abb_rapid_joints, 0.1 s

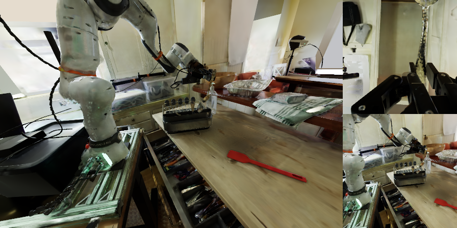R joints 57 16 -21 -112 -59 88 128, 539 100 352, 24 -92 -32, 96 27 -5, 18. Camera 291 -451 451, 5 90 -43, 99 -11 -11
MoveAbsJ [56.6,16.3,-21.4,-112.2,-58.5,88.1,127.7], vmax, fine, tool0;
g_MoveTo 18.4;

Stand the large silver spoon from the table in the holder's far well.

MoveAbsJ [56.5,21.1,-21.4,-107.4,-55.2,85.3,130.7], vmax, fine, tool0;
g_MoveTo 0.4;
